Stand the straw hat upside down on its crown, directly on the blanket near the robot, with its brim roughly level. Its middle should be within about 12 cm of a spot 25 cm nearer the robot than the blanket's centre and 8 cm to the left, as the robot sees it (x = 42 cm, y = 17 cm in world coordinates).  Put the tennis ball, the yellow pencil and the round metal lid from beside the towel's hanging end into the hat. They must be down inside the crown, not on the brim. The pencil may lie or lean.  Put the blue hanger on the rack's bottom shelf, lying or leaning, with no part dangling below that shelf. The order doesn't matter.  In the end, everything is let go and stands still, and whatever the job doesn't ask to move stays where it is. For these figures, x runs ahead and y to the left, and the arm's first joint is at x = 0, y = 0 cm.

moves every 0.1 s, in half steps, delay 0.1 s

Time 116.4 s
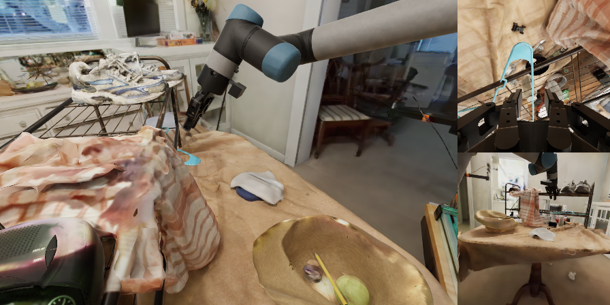C531 R471564391448585492482479404031

hold
hold
hold
hold
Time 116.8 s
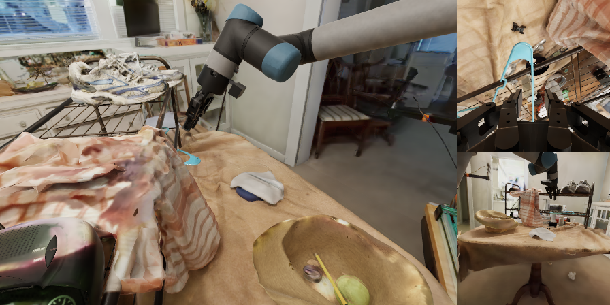C531 R471564391448585492482479404031

done
